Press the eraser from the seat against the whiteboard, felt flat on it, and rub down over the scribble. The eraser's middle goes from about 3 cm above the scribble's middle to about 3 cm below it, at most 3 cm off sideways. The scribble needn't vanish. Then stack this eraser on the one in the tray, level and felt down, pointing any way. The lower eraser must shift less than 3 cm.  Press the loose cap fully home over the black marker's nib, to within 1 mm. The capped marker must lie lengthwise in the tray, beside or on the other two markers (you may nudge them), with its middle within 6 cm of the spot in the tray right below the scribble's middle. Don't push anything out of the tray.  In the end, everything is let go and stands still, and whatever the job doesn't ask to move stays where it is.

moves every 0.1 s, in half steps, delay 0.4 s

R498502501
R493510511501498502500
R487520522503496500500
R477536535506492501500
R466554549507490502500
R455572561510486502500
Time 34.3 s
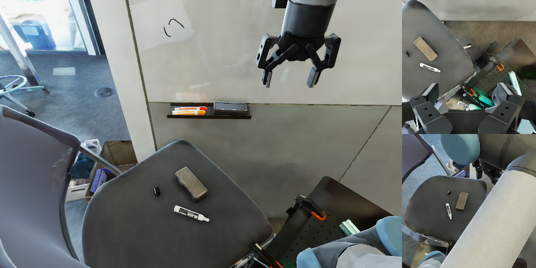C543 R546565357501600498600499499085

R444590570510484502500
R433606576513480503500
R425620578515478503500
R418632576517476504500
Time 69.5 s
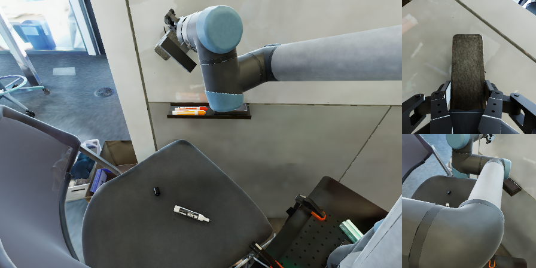C543 R484558417467535588430429502047

R502498493
hold
hold
hold
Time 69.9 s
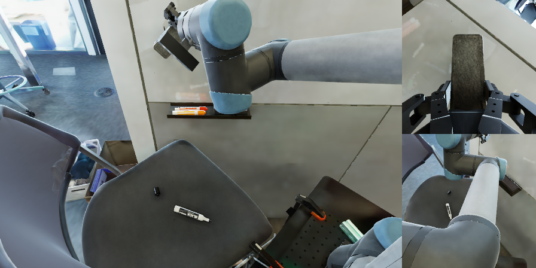C543 R485553410467535588430429502047

hold
hold
hold
R502506506497500503490
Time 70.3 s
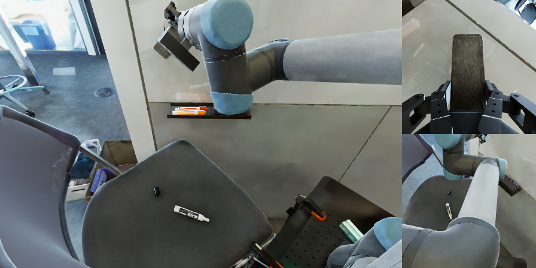C543 R486553409467535588430429502047

R510522515490502506490
R523546528479506512490
R540578542464512519490
R559608552448518528490
R579636557433526538490
R597658557421536545490
R615674550410548554490
R627682537399558560490
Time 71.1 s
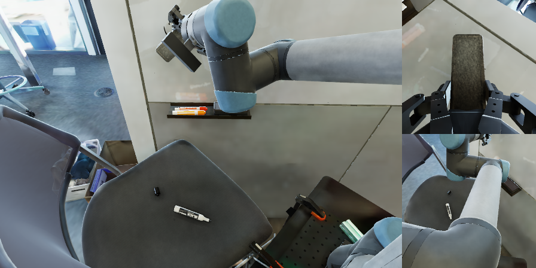C543 R488558412467540586433426509048

R637682521394568567490
R639674504391576570490
R636660488391582570490
R629642476396586569490
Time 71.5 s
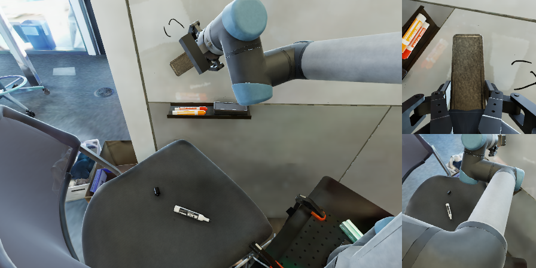C543 R498576419469560574450424541048

R615622466400586565490
R601600462408582558490
R584578464419574552490
R567558468434562542490
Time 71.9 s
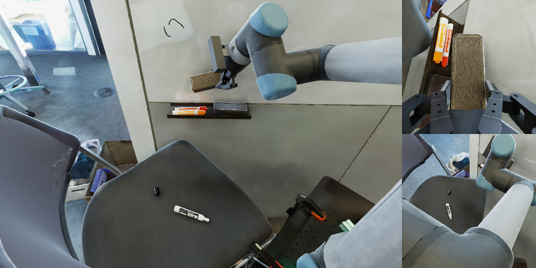C543 R517600420467581549494447584048

R548538476452548533490
R530522483470532520490
R518512490482518513490
R509506495491510505490
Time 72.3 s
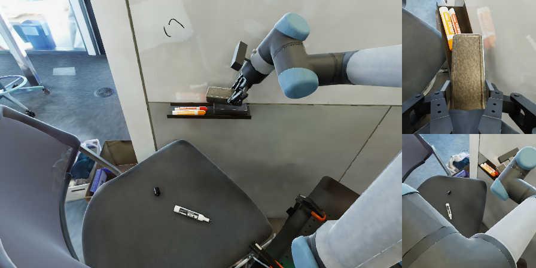C543 R527611416461587531529480594048

R506502498494504502490
hold
hold
hold
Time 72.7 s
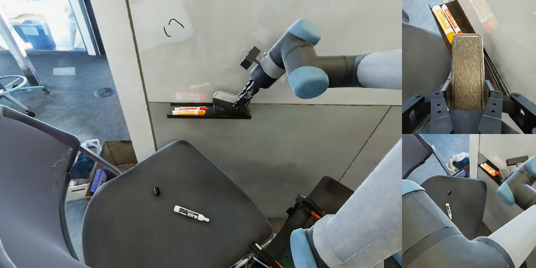C543 R532614414456587523544498590047

hold
hold
hold
hold
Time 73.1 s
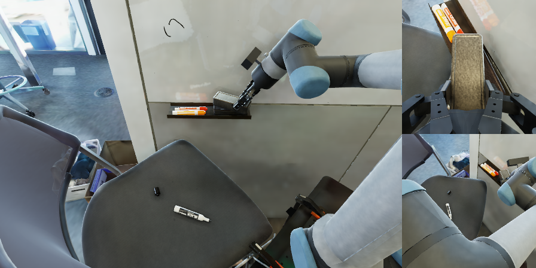C543 R532615414456587522546501589047

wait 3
R498502501
R498504501
R500506503
R500508503
R500508503
R500510503
R500510503
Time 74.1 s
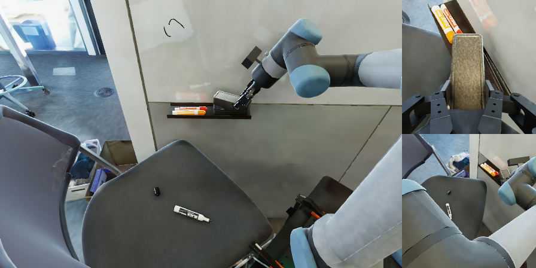C543 R532614414456587522546500589047

R500510503
R500512503
R500512503
R500512503
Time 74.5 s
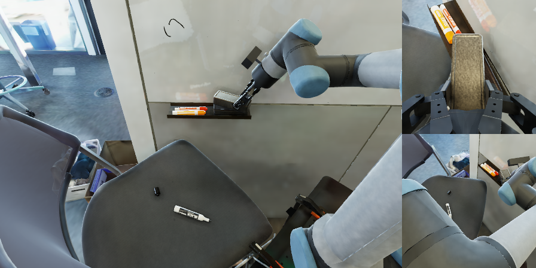C543 R532615415456587523546500589047

R500512503
R500512503
R500512503
R500512503
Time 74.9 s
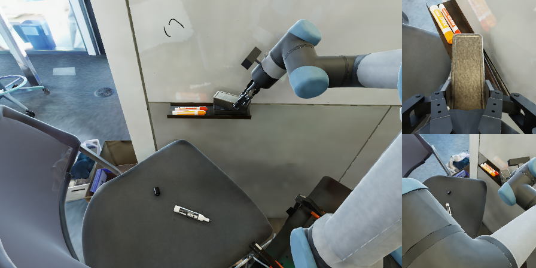C543 R532615415456587523546500589047

R500512503
R500512503
R500512503
R500512503
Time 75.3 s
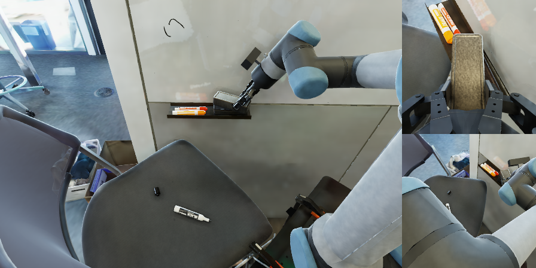C543 R532616415456587523546500589047

R500510503
R500512503
R500512503
R500510503
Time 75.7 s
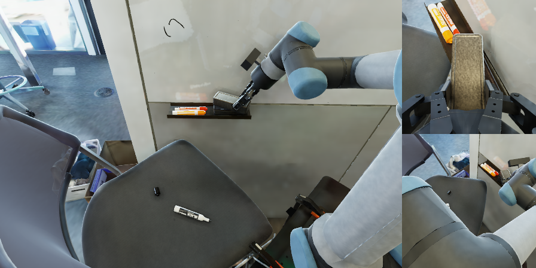C543 R532616416456587523546500589047

R498512501
R500512500
R500512500
R500512500
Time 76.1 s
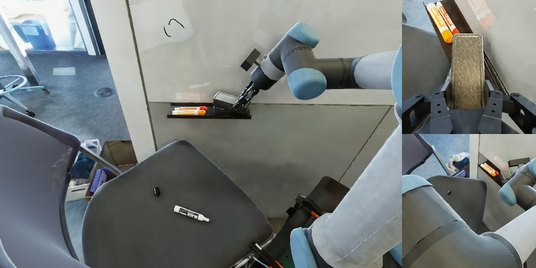C543 R532617416456587523546500589047

R499514498
R500514497
R500516497
R499518496
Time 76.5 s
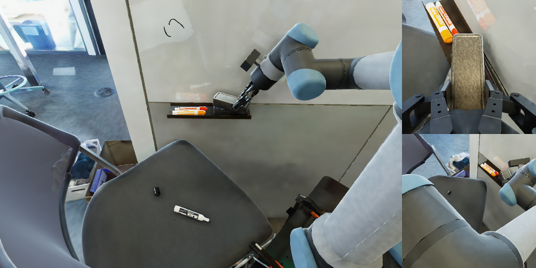C543 R532617417456587523545500589047

R499516496
R499518496
R499518496
R499516496
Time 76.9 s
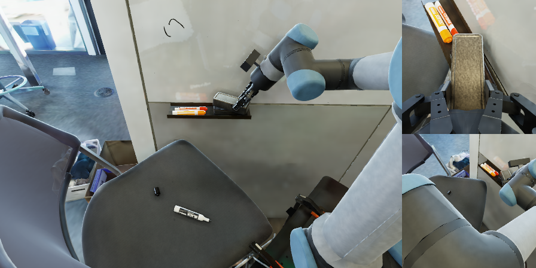C543 R532618417456587523545500589047

R499516496
R499516496
R499516496
R500500500500500500490
